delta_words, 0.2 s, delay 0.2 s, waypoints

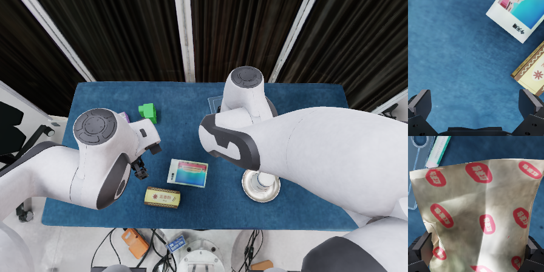R 91 751 311, -1 100 1, 52 1 -86, 75. L -203 679 198, -7 99 12, 48 14 -87, 85. Camera 861, 0 93 37, 100 0 0

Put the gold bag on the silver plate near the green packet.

R right 52 away 9 tipaway 0 L right 0 tipaway 0
